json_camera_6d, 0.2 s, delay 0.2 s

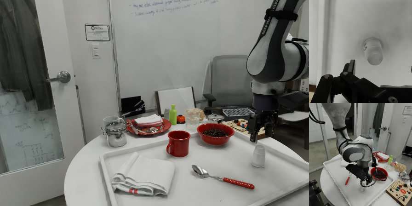R 367 126 640, 3 97 26, -85 16 -51, 84. Camera 407, -4 -97 -26
{"arm": {"position": [0.367, 0.126, 0.640], "rotation": [0.531, 0.201, -0.823, -0.847, 0.163, -0.506], "gripper": 0.084}}

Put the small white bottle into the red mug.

{"arm": {"position": [0.369, 0.150, 0.659], "rotation": [0.530, 0.201, -0.824, -0.847, 0.164, -0.505], "gripper": 0.060}}
